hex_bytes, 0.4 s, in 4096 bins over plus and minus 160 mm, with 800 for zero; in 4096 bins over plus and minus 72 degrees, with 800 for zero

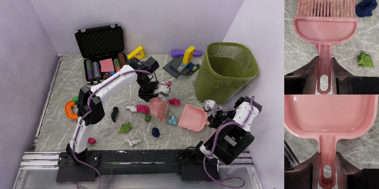R 380 838 342, -49 83 25, 42 -3 91, 26. L 55 782 454, 45 88 -17, -29 -3 -96, 22. Camera 947, 2 85 52, 100 -3 0

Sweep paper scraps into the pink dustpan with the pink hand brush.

7518348907ED7C47CFFFF7FA80380C7F67FC7FDFFF
